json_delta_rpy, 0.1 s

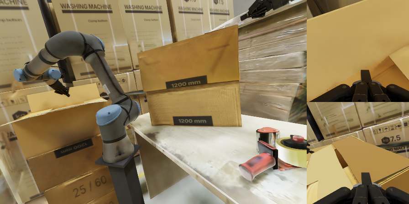R 457 -154 559, 38 91 -16, 85 -41 -32, 0. L 314 1162 315, 65 20 -73, 31 -95 2, 0. Camera -464 44 353, 90 39 -20, 36 -91 -18

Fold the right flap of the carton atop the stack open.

{"right": {"position": {"x": -12.0, "y": -13.0, "z": 5.5}, "rotation": {"roll": -0.4, "pitch": -0.9, "yaw": -0.9}}, "left": {"position": {"x": -7.1, "y": -13.9, "z": -7.2}, "rotation": {"roll": -0.1, "pitch": -0.6, "yaw": -7.1}}}
